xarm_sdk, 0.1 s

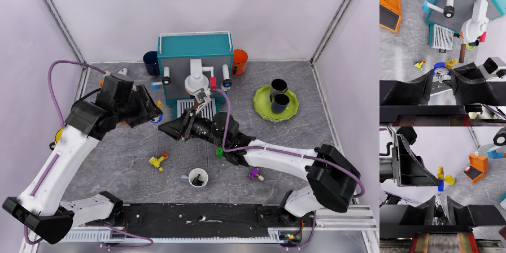R 227 107 271, 43 90 3, 63 -28 -73, 32. L 252 147 296, 64 -30 -71, 12 -86 49, 45. Camera -162 11 952, 49 3 -87, 1 -100 -2
right.set_servo_cartesian([226.7, 106.8, 270.7, -87.7, -43.5, -27.3])
right.set_gripper_position(325)
left.set_servo_cartesian([251.8, 147.1, 295.8, 145.4, -31.0, 27.8])
left.set_gripper_position(458)

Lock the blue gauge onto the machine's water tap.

right.set_servo_cartesian([230.0, 109.6, 269.2, -88.2, -43.9, -27.5])
right.set_gripper_position(328)
left.set_servo_cartesian([254.6, 145.7, 295.9, 145.3, -31.0, 28.0])
left.set_gripper_position(0)
